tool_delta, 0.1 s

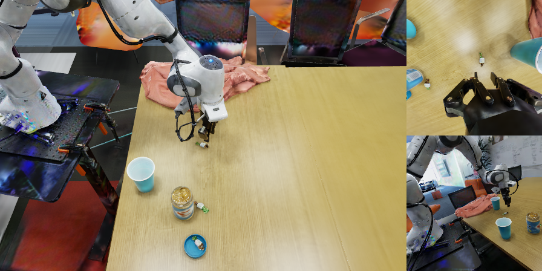R 24 845 688, 0 100 -1, 46 1 89, 42. Camera 936, 0 78 63, 100 0 0

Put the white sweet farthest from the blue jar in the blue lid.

R528508497500500499501
